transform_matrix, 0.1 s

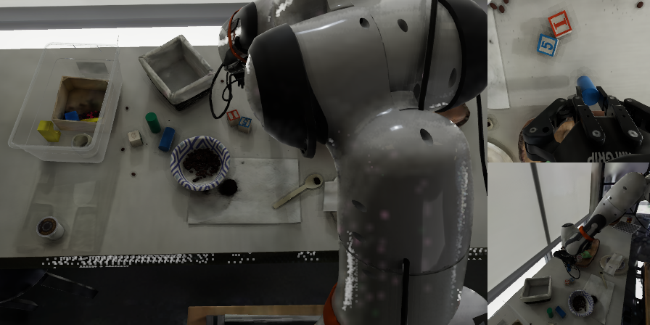R 621 98 71, 2 1 -100, 100 -1 2, 29. Camera -2 171 870, 46 0 -89, -1 -100 -1
matrix: 0.014 1.000 0.020 0.621 1.000 -0.014 0.011 0.098 0.011 0.020 -1.000 0.071; gripper: 0.029

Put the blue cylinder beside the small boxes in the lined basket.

matrix: -0.005 0.998 0.057 0.636 1.000 0.004 0.020 0.147 0.020 0.057 -0.998 0.119; gripper: 0.000
